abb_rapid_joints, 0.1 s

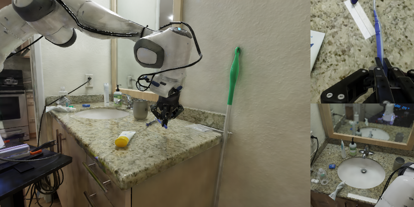R joints -55 50 -27 -72 46 103 53, 311 -650 58, 38 24 -89, 55 -83 1, 9. Camera -269 -847 228, 91 38 -15, 39 -92 3
MoveAbsJ [-55.0,49.8,-26.7,-72.1,46.3,103.4,53.3], vmax, fine, tool0;
g_MoveTo 9.0;

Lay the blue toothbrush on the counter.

MoveAbsJ [-55.6,52.9,-26.6,-70.2,47.2,105.1,55.6], vmax, fine, tool0;
g_MoveTo 0.2;
